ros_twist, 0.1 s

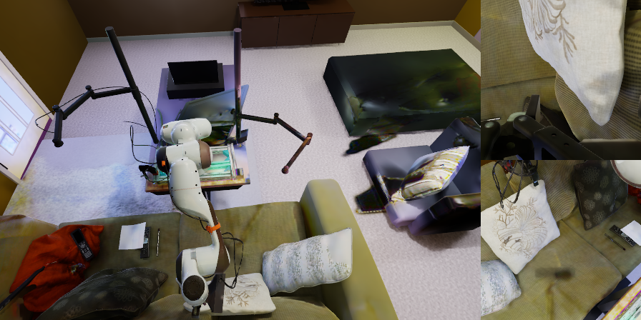R 731 29 432, -6 -9 -99, 99 -14 -5, 88. Camera 905 190 1648, -58 5 -81, 9 100 0

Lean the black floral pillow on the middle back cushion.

twist: {linear: {x: -0.001, y: -0.148, z: 0.002}, angular: {x: -0.15, y: 0.00, z: 0.10}}
gripper: {position: 0.088}
